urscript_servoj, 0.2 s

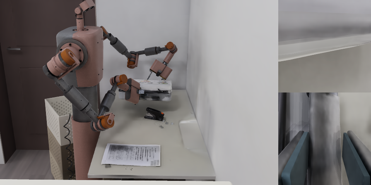R joints 127 -100 -151 -97 7 69 88, 349 163 137, 57 61 -55, 0 -67 -74, 25. L joints -125 -54 116 -85 -79 125 58, 383 474 137, -52 -31 -80, -85 9 52, 78. Camera 518 -1776 879, -10 93 -34, 99 10 0
servoj([2.2154, -1.7420, -2.6387, -1.6917, 0.1262, 1.1961, 1.5435]) # right
rq_move(174) # right
servoj([-2.1746, -0.9355, 2.0172, -1.4827, -1.3720, 2.1856, 1.0058]) # left
rq_move(0) # left

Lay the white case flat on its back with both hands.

servoj([2.1926, -1.7445, -2.6628, -1.6619, 0.0984, 1.1446, 1.5668]) # right
rq_move(255) # right
servoj([-2.1613, -0.9261, 2.0193, -1.4891, -1.3627, 2.1826, 1.0218]) # left
